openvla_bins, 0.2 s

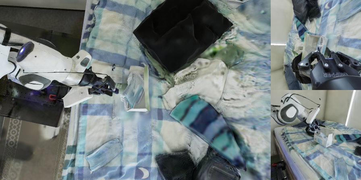R -92 8 733, 65 35 68, -76 28 58, 32. Camera 969, 0 -15 -99

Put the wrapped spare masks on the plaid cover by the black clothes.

130 125 130 128 128 128 93
